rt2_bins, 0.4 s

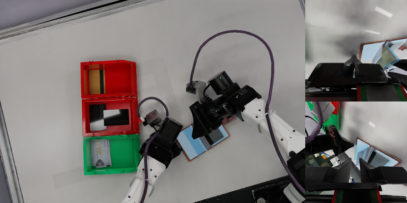R 274 -77 74, -15 70 -70, 25 -66 -71, 27. L 233 6 13, 6 -24 -97, 28 -93 25, 0. Camera 294 66 1162, 10 -3 -99, -27 -96 0

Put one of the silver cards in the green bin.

0 129 122 128 112 123 129 179 128 128 128 128 129 128 255
